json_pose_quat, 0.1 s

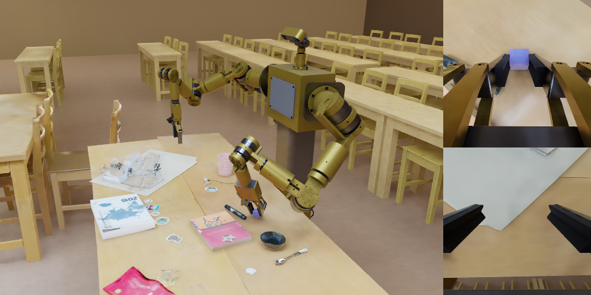R 416 -477 100, -4 -2 -100, -1 -100 2, 91. L 280 289 26, -40 -40 -82, -71 71 0, 29. Camera 936 1678 867, -32 -88 -34, -94 34 0
{"right": {"position": [0.416, -0.477, 0.100], "rotation": [0.012, 1.000, -0.006, -0.018], "gripper": 0.091}, "left": {"position": [0.280, 0.289, 0.026], "rotation": [0.276, 0.364, -0.882, 0.114], "gripper": 0.029}}

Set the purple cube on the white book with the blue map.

{"left": {"position": [0.280, 0.289, 0.033], "rotation": [0.278, 0.365, -0.881, 0.114], "gripper": 0.016}}
